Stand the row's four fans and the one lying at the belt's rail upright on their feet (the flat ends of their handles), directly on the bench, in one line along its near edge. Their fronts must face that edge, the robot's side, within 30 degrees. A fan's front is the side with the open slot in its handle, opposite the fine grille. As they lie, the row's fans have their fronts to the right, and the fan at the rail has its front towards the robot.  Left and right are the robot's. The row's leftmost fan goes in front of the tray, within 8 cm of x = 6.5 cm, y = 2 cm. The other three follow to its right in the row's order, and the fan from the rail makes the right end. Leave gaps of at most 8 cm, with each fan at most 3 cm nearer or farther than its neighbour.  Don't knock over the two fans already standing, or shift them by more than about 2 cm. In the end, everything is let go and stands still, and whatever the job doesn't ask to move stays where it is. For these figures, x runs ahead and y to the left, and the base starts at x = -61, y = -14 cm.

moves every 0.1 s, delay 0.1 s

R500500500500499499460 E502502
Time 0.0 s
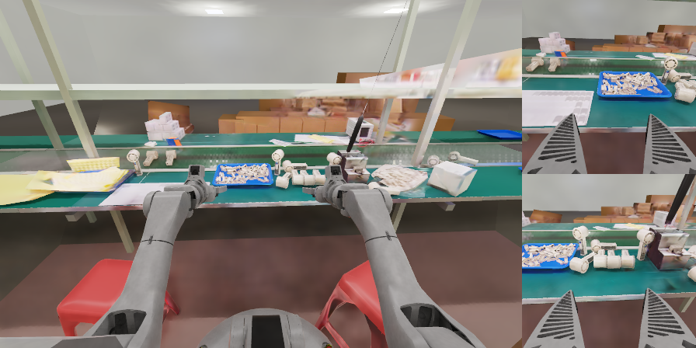C528 R561620438498546589600498503119e553596282 L447618435501544590600498500119e438596279 E500527

R500500499500499498460
R498502496498495492460
R497503494496492487472
R501504490494486478481
R502503488493482470500
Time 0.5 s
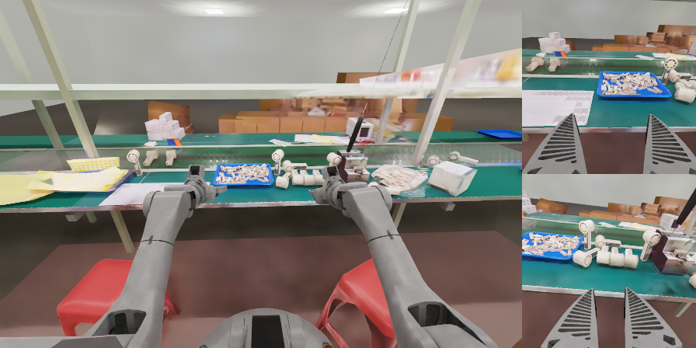C528 R559621436496550587598485513049e560595282 L447618435501543590600498500119e438596279 E500527

R507505484491477462500
R508504483489473458500
R515500484489472456500
R517494487489472456500
R516490489489470458500
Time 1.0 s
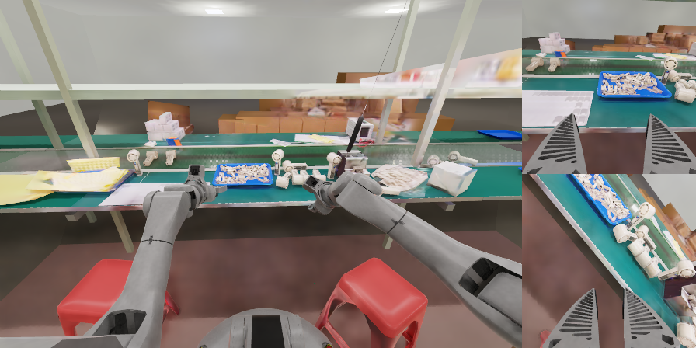C528 R554630424496568573551438560046e590585290 L447617435501543590600498500119e438596279 E500527

R515485492489469459500
R509483495490468461500
R503484495489466462500
R500487493487466463500
R497491490486466464500
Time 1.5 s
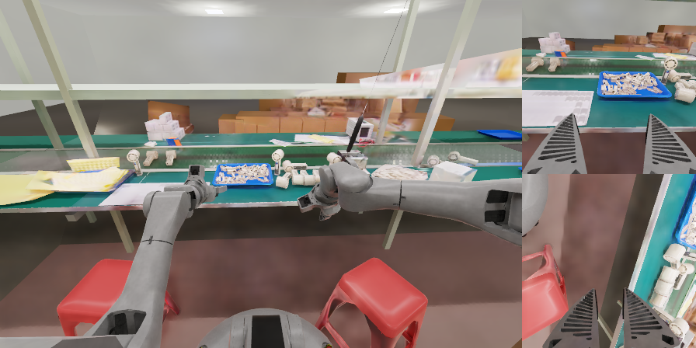C528 R557633413513581557462451578046e604559304 L447617435501543590600498500119e438596279 E500527

R494493491487468469500
R494497491488471473500
R496498494491479480500e490470517
R496498495494485486500e490470515
R495490503498491492500
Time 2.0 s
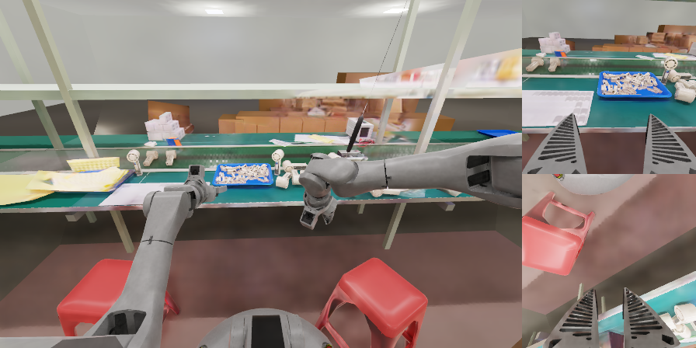C528 R557635406527583549416496554046e601545312 L447617435501543590600498500119e438596279 E500527

R495493503499495497500
hold
Re499492503
Re499493503
R499497503
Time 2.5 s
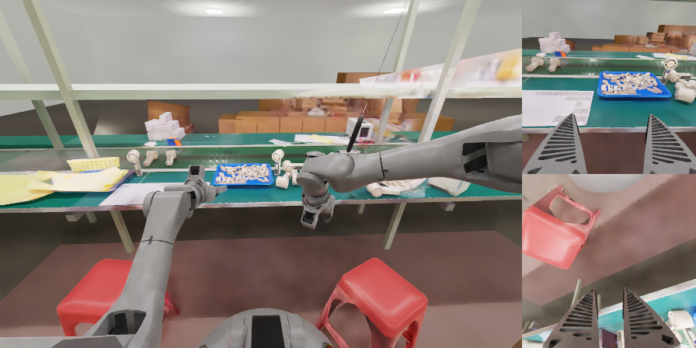C528 R556633406528582549413501549046e599540315 L447617435501543590600498500119e438596279 E500527

hold
hold
hold
B505500500
B510501501
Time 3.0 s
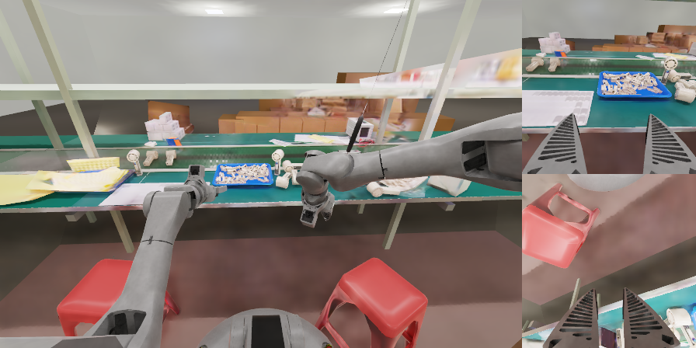C528 R556632407528582550413500549046e599539315 L447617435501543590600498500119e438596279 E500527

B515501502
B519502502
B521502502
B522503503
B522503503
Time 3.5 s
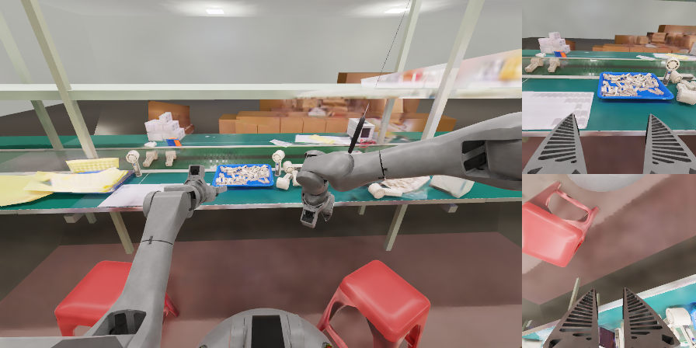C527 R553628409528582550413501549046e596535317 L444613438501543590600498500119e435592282 E500527

B522503503
B522503503
B522503503
B523504503
B523504503
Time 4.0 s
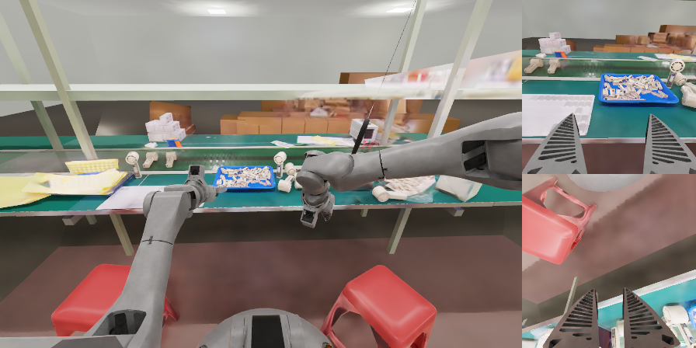C527 R555630412528582550413501549046e598537321 L446615441500543590600498500119e437593284 E500527

B523504503
B523504503
B523504503
B522504502
B522503502
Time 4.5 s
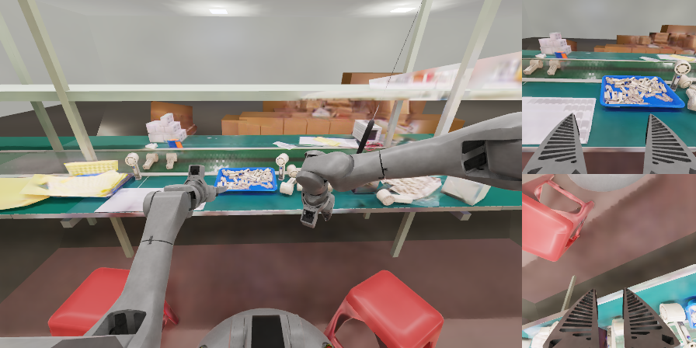C528 R554631411529582549413501550046e596538319 L446616441501543590600498499119e435594284 E500527

B522503503
B522503503
B523504503
B523504503
B523504503
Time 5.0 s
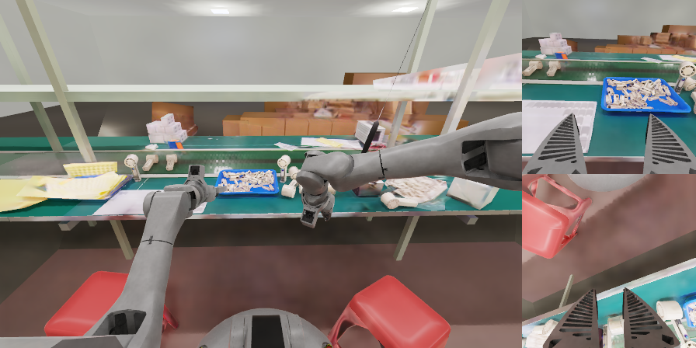C527 R555628411529582549413501549046e597535319 L447613440501543590600498500119e436591284 E500527

B523504503
B523503503
B522503503
B522503503
B522504503
